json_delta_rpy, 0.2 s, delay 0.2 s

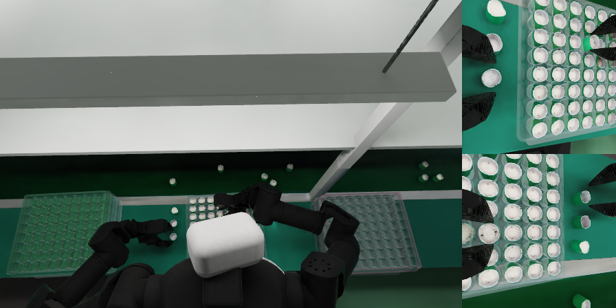R 314 20 52, -2 50 -87, 100 4 0, 30. L 223 229 55, 2 -50 -86, -100 -5 0, 42. Camera 21 -14 1334, 41 -1 -91, -2 -100 0

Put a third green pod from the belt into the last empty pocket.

{"right": {"position": {"x": 0.3, "y": -0.1, "z": -2.6}, "grip": 0.19}, "left": {"position": {"x": -0.4, "y": 0.1, "z": 3.0}}}
